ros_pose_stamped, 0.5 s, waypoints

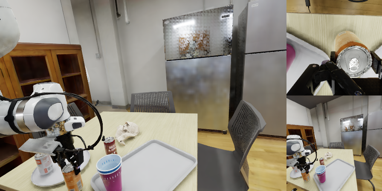R 336 102 98, 0 0 -100, -2 100 0, 59. Camera -20 -358 490, 91 33 -25, 31 -94 -11
pose: {position: {x: 0.3356, y: 0.1024, z: 0.0981}, orientation: {x: -0.011, y: 1.000, z: -0.002, w: 0.000}}
gripper: {position: 0.0586}

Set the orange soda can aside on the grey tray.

pose: {position: {x: 0.3396, y: 0.1034, z: 0.0946}, orientation: {x: -0.010, y: 1.000, z: -0.001, w: 0.001}}
gripper: {position: 0.0188}
